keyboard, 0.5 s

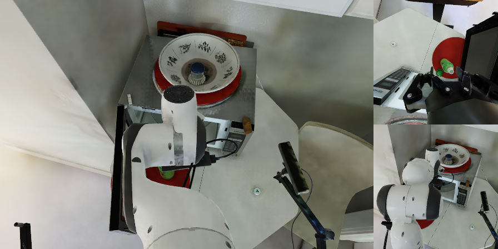R -24 724 264, -2 100 -9, -99 -4 -15, 69. Camera 1028, 0 87 49, 100 0 0

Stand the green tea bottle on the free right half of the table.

> a34 f28 w22 i3 e2 l1 x4
